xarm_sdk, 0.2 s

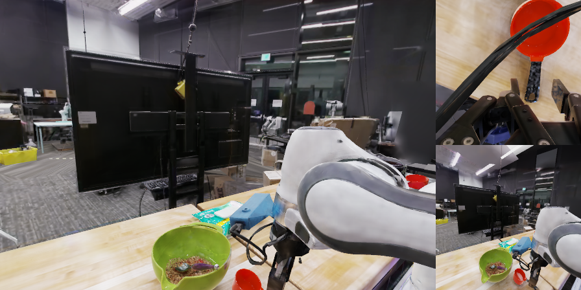R 207 281 48, 11 6 -99, 40 -92 -1, 42. Camera -16 611 419, 79 -59 -18, -59 -81 3
arm.set_servo_cartesian([206.9, 281.3, 47.7, -179.5, -7.1, 23.7])
arm.set_gripper_position(399)

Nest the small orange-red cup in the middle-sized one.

arm.set_servo_cartesian([214.4, 281.7, 27.1, -179.8, -7.6, 23.9])
arm.set_gripper_position(403)
